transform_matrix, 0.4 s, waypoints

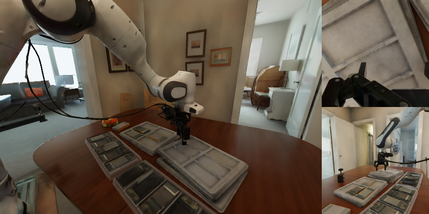R 654 -115 79, -1 5 -100, 55 84 4, 88. Camera 181 -494 438, 64 72 -29, 74 -67 -2
matrix: -0.838 0.546 -0.007 0.654 0.545 0.837 0.051 -0.115 0.034 0.039 -0.999 0.079; gripper: 0.088

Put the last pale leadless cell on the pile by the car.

matrix: -0.254 0.966 0.058 0.645 0.967 0.253 0.024 0.019 0.008 0.062 -0.998 0.069
